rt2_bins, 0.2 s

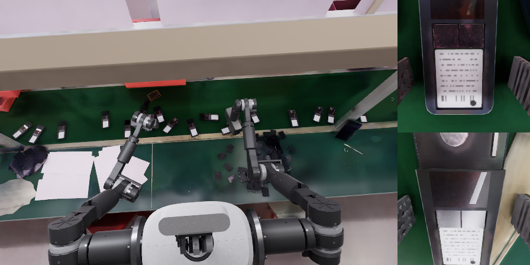R 604 -237 17, 0 1 -100, -96 -27 -1, 73. L 657 264 18, 27 -3 -96, -9 -100 0, 72. Camera 14 -15 1316, 41 -2 -91, -7 -100 -1

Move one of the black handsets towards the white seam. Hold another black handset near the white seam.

0 128 128 128 129 128 128 43 127 128 126 128 129 128 44
